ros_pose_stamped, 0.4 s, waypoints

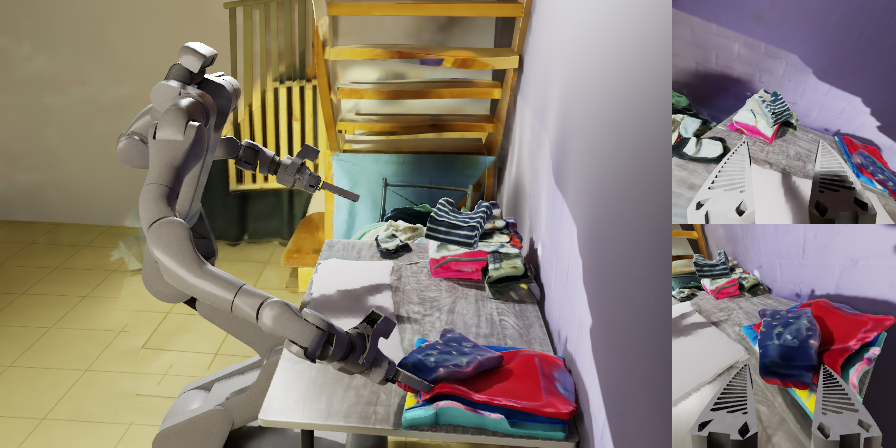R 399 -381 56, 56 58 -59, 71 -70 -3, 119. L 216 256 251, 93 0 -36, 12 -94 33, 119. Base. Camera 400 -1715 892, -11 93 -34, 99 12 0
right_pose: {position: {x: 0.3995, y: -0.3808, z: 0.0557}, orientation: {x: -0.826, y: -0.337, z: -0.412, w: 0.185}}
right_gripper: {position: 0.1186}
left_pose: {position: {x: 0.2164, y: 0.2557, z: 0.2512}, orientation: {x: 0.811, y: 0.145, z: 0.558, w: 0.101}}
left_gripper: {position: 0.1191}
base: {forward: 0.0000, left: 0.0000, turn_left: 0.000}

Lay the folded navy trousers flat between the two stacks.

right_pose: {position: {x: 0.4016, y: -0.3823, z: 0.0558}, orientation: {x: -0.826, y: -0.337, z: -0.413, w: 0.182}}
right_gripper: {position: 0.0595}
left_pose: {position: {x: 0.2162, y: 0.2559, z: 0.2512}, orientation: {x: 0.811, y: 0.145, z: 0.558, w: 0.101}}
left_gripper: {position: 0.1190}
base: {forward: -0.0001, left: 0.0001, turn_left: 0.000}
